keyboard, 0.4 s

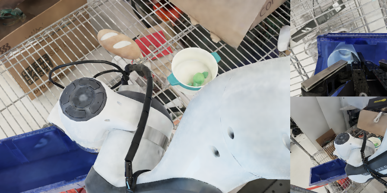R -98 790 250, -3 99 10, 27 10 -96, 5. Camera 864, 0 90 44, 100 0 0

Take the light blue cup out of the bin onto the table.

> d16 r66 w5 x5
